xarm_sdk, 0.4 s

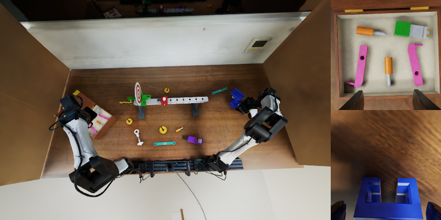R 376 -508 33, 28 21 -94, -61 79 -1, 66. L 270 452 196, 25 33 -91, 80 -59 0, 40. Camera 40 22 909, 35 0 -94, -3 -100 -1
right.set_servo_cartesian([376.0, -508.0, 32.6, -179.6, 20.2, -142.0])
right.set_gripper_position(602)
left.set_servo_cartesian([269.7, 452.4, 196.3, -179.9, -24.5, 53.6])
left.set_gripper_position(368)

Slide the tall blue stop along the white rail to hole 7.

right.set_servo_cartesian([379.5, -504.2, 20.0, -179.8, 20.2, -142.2])
right.set_gripper_position(605)
left.set_servo_cartesian([269.6, 452.6, 196.4, -179.8, -24.5, 53.6])
left.set_gripper_position(366)
